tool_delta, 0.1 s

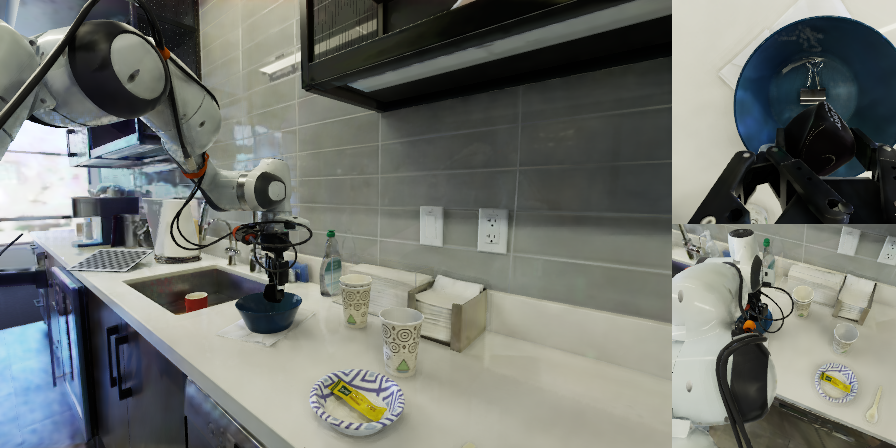R -160 267 850, 0 100 -2, -44 1 90, 59. Camera 359, 0 10 100, 100 0 0

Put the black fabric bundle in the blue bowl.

R500511526499499500460
